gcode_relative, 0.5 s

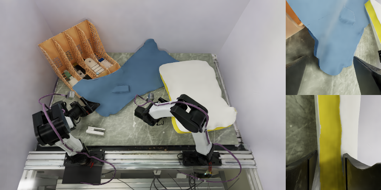R 287 -171 71, 76 -60 -27, 11 -28 95, 46. L 291 294 54, 82 -49 -31, -12 -66 75, 91. Camera -182 40 963, 52 -3 -85, -1 -100 4

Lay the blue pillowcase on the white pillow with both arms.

T1 G91 G1 X0.0 Y0.0 Z0.0 A0.0 B0.0 C0.0 S14.2
T2 G91 G1 X10.2 Y-9.7 Z-0.6 A0.3 B0.1 C-0.1 S91.4
